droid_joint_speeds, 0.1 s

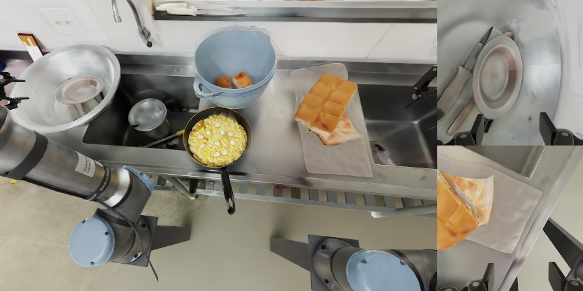R joints -85 -72 -103 -96 95 69, 361 -429 344, -4 8 -100, -90 -44 0, 60. L joints -16 -105 -104 -55 46 -10, 466 813 224, 69 -12 -72, 71 -12 70, 61. Camera 66 -3 763, 39 10 -91, 11 -99 -6

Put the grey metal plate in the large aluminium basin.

done
